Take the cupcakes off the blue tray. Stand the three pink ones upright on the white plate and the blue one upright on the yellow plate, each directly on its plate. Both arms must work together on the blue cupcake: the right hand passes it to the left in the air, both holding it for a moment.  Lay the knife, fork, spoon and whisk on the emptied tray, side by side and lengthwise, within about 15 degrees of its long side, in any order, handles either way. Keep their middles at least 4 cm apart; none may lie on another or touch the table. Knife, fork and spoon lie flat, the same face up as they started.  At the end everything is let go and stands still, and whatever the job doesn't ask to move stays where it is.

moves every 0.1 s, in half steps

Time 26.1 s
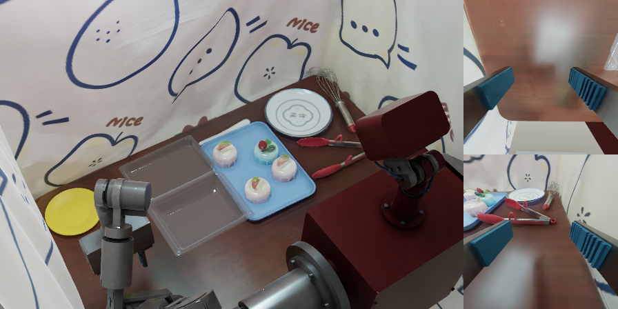C550 R610797499449538577584502554074e679759383 L438797413502600500584499554074e445766371

R493500503e498506503
R475498510496500507500e494524517
R447496516493498512500e488544535
R420494518490494515500e479562553
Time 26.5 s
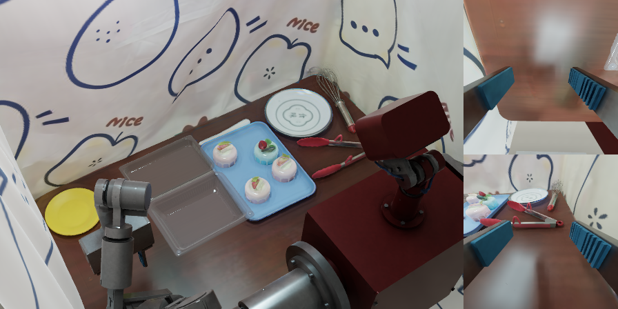C550 R602797501447538575583508555074e676766389 L438797413502600500584499554074e445766371

R398490516489488517500e471572569
R376482509488482516500e463578585
R362476498487476513500e455576602
R359472484490472508500e451568611
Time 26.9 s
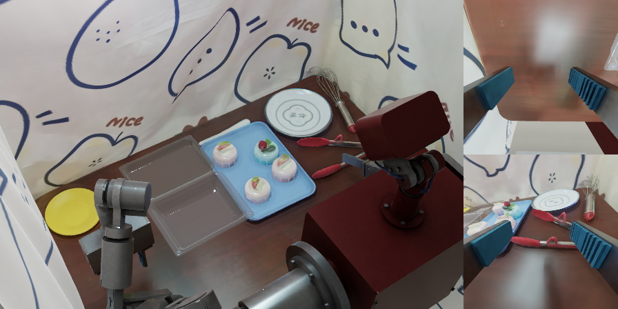C550 R575794502433538563573522565074e668781407 L438797413502600500584499554074e445766371

R364470468493466500500e446556615
R378472461494464494500e442542617
R397474456499466490500e446528612
R421480457504468486500e451516599
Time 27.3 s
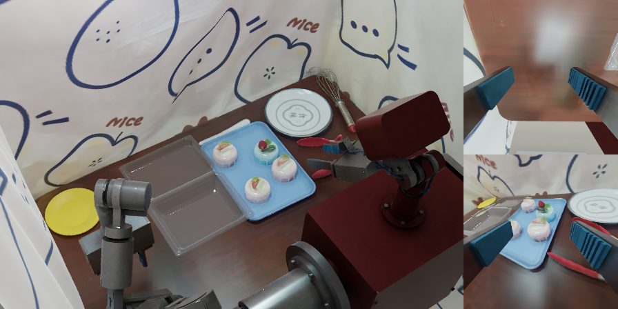C550 R551789493422544544556520580074e657789429 L438797413502600500584499554074e445766371

R444486462504472486500e459506583
R463492472503480488500e469500563
R480496483503488492500e482498536
R493498493e494500513
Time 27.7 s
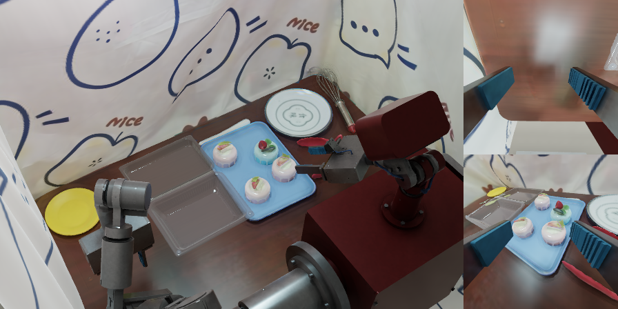C550 R544787489420548535547515587074e651790441 L438797413502600500584499554074e445766371

hold
hold
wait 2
R490506494499500497500e488500504
R461522483492494490500e456500524
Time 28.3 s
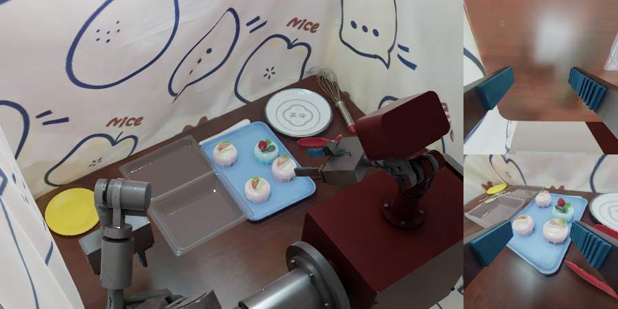C550 R542789488421551533546514588074e648790443 L438797413502600500584499554074e445766371

R431536471487490480500e419494550
R414540460487488473500e389480567
R416534461492486464500e376464573
R433520472498488461500e374448572
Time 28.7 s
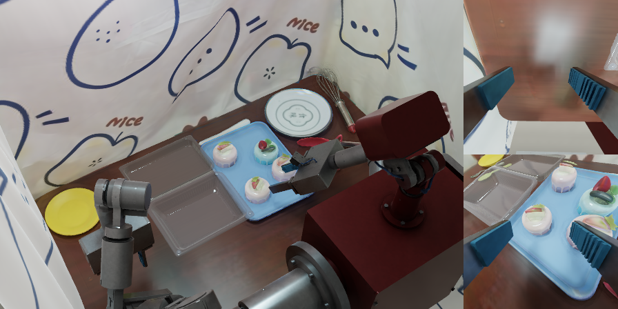C550 R526798480433571522542512590074e627785456 L438797413502600500584499554074e445766371

R453506485505494463500e388440562
R472496496509498468500e410442545
R486492503507500478500e443460526
R494494501503500492500e477484509
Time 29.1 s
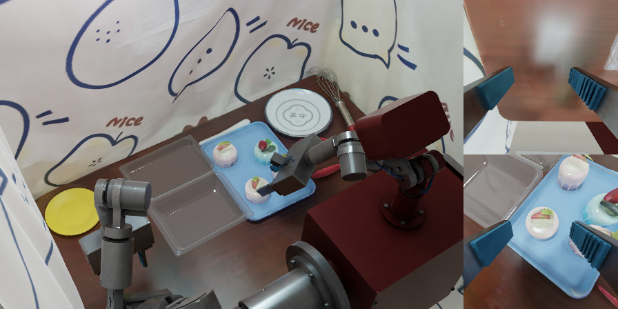C550 R520797479447581524541500591074e610775464 L438797413502600500584499554074e445766371

hold
hold
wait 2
R496512502
R494524506
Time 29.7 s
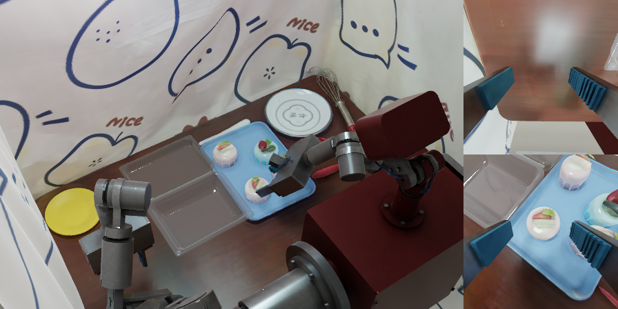C550 R520799479447582524541500591074e610775465 L438797413502600500584499554074e445766371

R494526506e515496521
R491526506e513492527
R489524510
R489524507
